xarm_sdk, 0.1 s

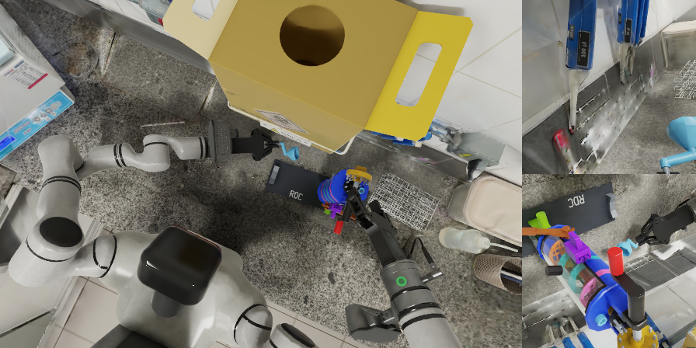R 303 -259 378, 65 40 -65, -1 86 51, 57. L 395 -47 98, 48 -79 -37, -87 -45 -18, 5. Camera 216 -84 933, 10 4 -99, 41 -91 0
right.set_servo_cartesian([303.4, -259.3, 378.1, 141.8, 34.0, 157.0])
right.set_gripper_position(785)
left.set_servo_cartesian([395.1, -47.1, 98.0, -153.8, -65.4, -87.0])
left.set_gripper_position(71)

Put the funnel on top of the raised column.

right.set_servo_cartesian([293.3, -239.8, 391.0, 143.0, 28.4, 155.1])
right.set_gripper_position(776)
left.set_servo_cartesian([383.6, -13.4, 110.1, -140.1, -68.2, -98.1])
left.set_gripper_position(0)
